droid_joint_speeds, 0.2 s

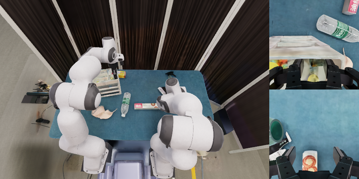R joints -26 -11 18 -159 -26 149 55, 385 -340 138, 3 -29 -96, -100 -8 -1, 64. L joints -8 15 0 -107 -7 108 25, 545 146 222, -26 -8 -96, -93 -24 28, 35. Camera -100 -48 1187, 48 3 -87, 6 -100 0

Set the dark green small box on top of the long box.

[0.00, 0.00, 0.00, 0.00, 0.00, 0.00, 0.00, 0.24, -0.02, -0.01, 0.02, -0.01, 0.00, 0.00, 0.00, 0.59]
